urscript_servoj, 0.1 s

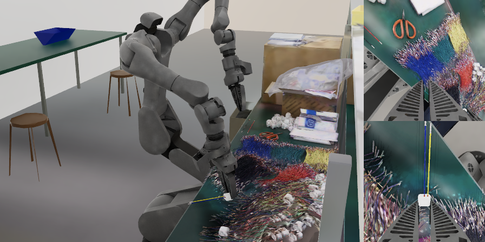R joints 39 -78 -146 -78 -134 27 -55, 238 -517 36, 20 22 -96, -71 71 2, 27. L joints -66 29 139 -142 124 -26 16, 160 -1 183, 34 -30 -89, 66 -60 45, 11. Base. Camera 530 -1841 797, -32 88 -34, 94 34 0
servoj([0.6743, -1.3678, -2.5489, -1.3578, -2.3466, 0.4719, -0.9611]) # right
rq_move(198) # right
servoj([-1.1461, 0.5081, 2.4315, -2.4790, 2.1638, -0.4618, 0.2807]) # left
rq_move(231) # left
set_base([0.000, 0.000, 0.0000])

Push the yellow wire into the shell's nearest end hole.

servoj([0.6659, -1.3798, -2.5177, -1.3658, -2.3659, 0.4846, -0.9718]) # right
rq_move(255) # right
rq_move(226) # left
set_base([0.000, 0.000, 0.0002])
